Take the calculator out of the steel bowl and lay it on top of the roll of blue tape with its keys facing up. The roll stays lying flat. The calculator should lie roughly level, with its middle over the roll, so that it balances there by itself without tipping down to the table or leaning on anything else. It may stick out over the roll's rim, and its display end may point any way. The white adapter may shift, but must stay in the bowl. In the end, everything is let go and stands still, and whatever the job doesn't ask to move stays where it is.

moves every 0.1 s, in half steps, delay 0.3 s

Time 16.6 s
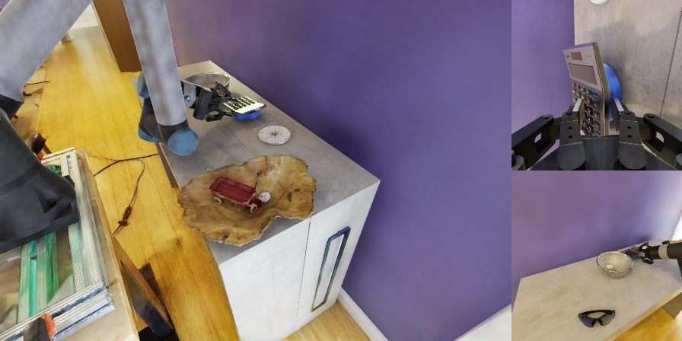C541 R478601453572551547457586472033

R471486481
R455464470
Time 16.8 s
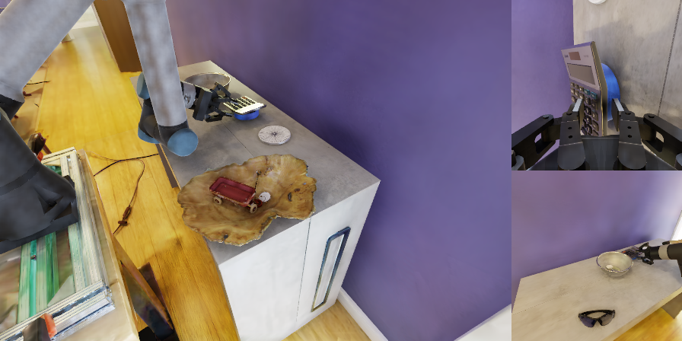C541 R477601453572551547457586472033

R442442461
R428408453
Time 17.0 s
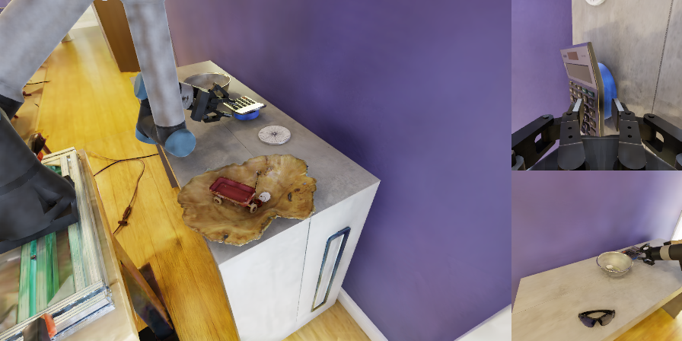C541 R475601452572551547457586472033

R420380449
R438398459
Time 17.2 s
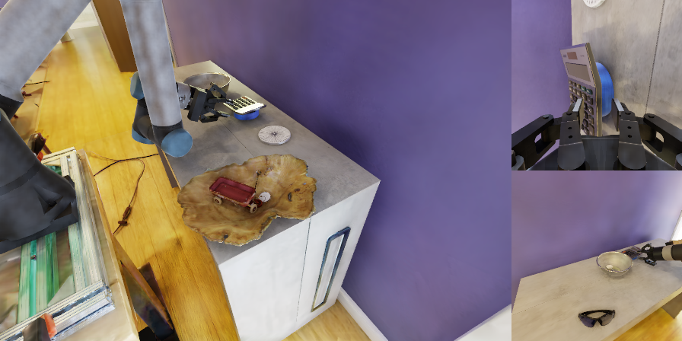C541 R473599450572552547457586472033

R457424470
R475456483
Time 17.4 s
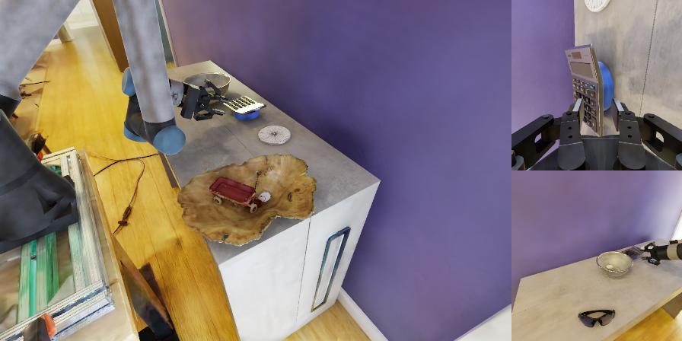C541 R468594447572552547457586472033

R486476489
R494488494
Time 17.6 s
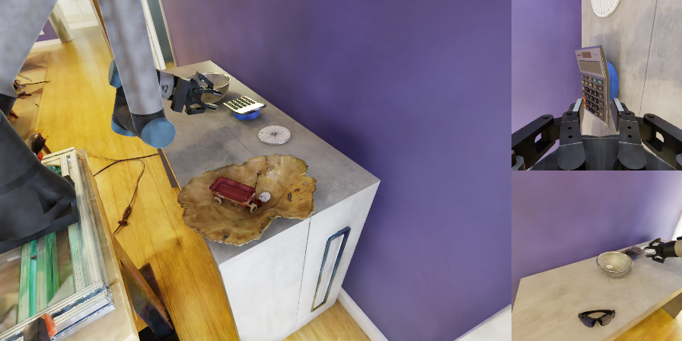C541 R464587445572551547457586472033

R496492496
R498496498
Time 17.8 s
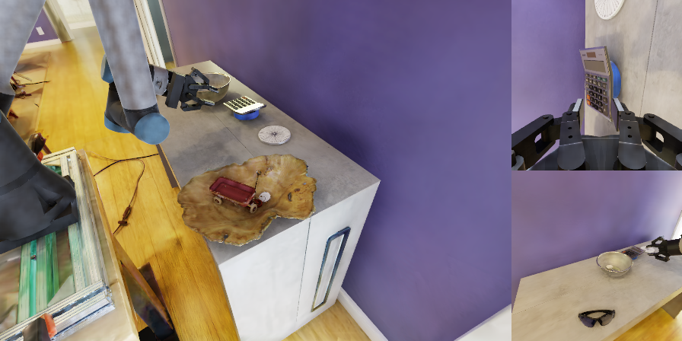C541 R464586444572551547457586472033

hold
hold
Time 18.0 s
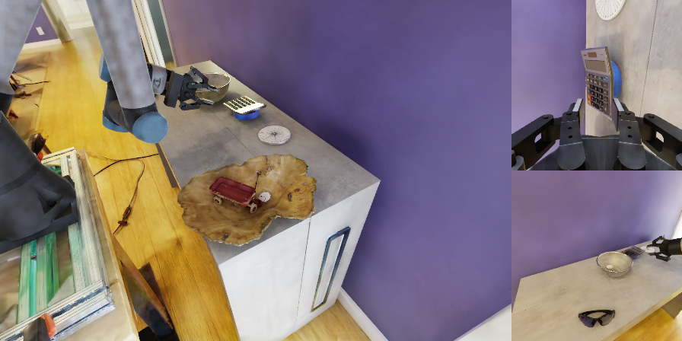C541 R463585444572551547457586472033

hold
hold
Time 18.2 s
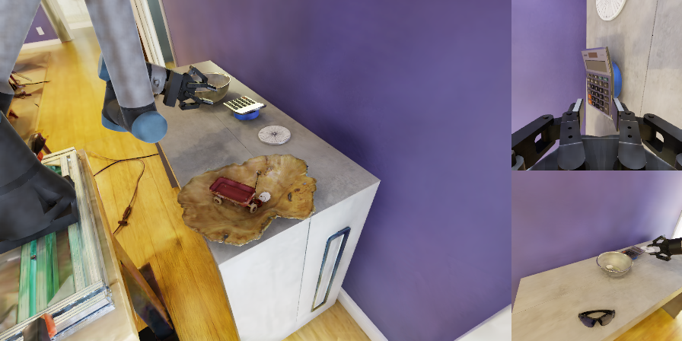C541 R463584444572551547457586472033

hold
hold
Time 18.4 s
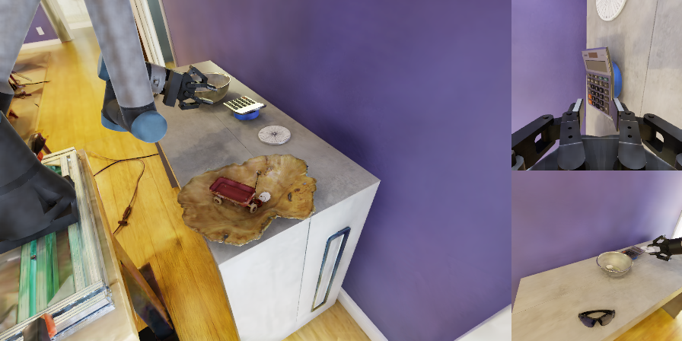C541 R463584443572551547457586472033

hold
hold
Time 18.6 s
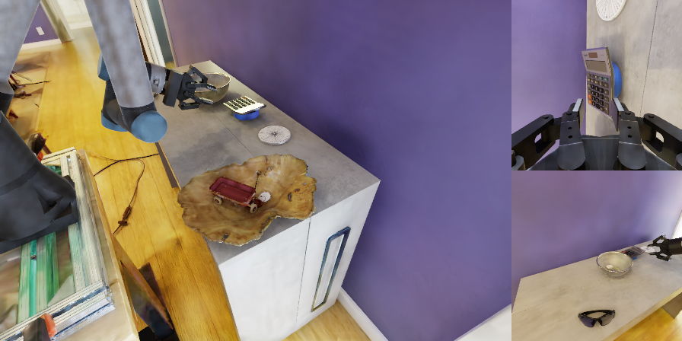C541 R463584443572551547457586472033

hold
hold
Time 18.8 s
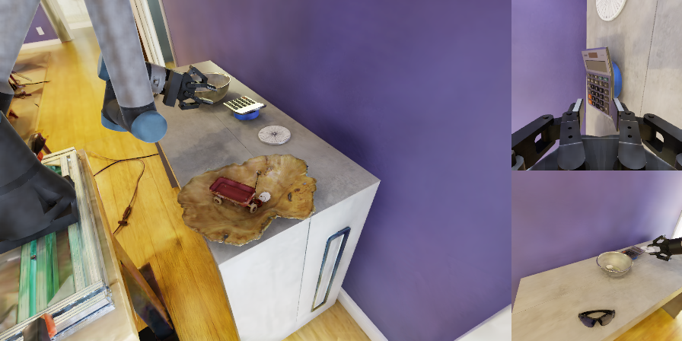C541 R463584443572551547457586472033

hold
hold
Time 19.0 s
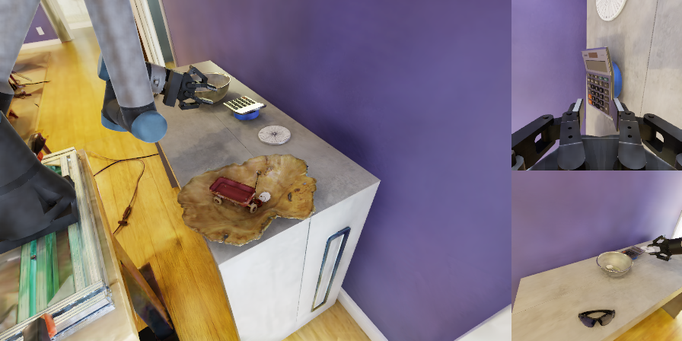C541 R463584443572551547457586472033

hold
hold
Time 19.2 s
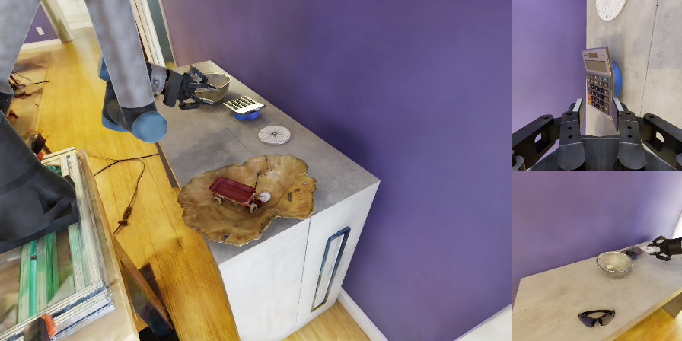C541 R463584444572551547457586472033

done
